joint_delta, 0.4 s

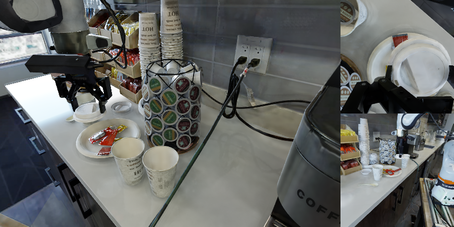R joints 4 -20 -32 -148 -13 130 -35, 365 -192 171, -2 1 -100, -28 96 2, 79. Camera 2 -615 456, 78 35 -52, 40 -92 -3

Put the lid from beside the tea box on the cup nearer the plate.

R469478465491474502450460
